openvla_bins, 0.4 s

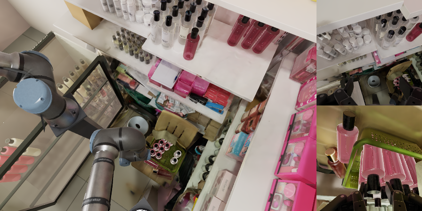R -61 380 1365, 68 37 63, 17 -92 36, 44. L -211 -374 515, 35 5 94, 65 70 -28, 88. Camera 645, 0 -37 -93

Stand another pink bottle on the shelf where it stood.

131 130 131 128 128 128 116 128 128 128 128 128 128 255
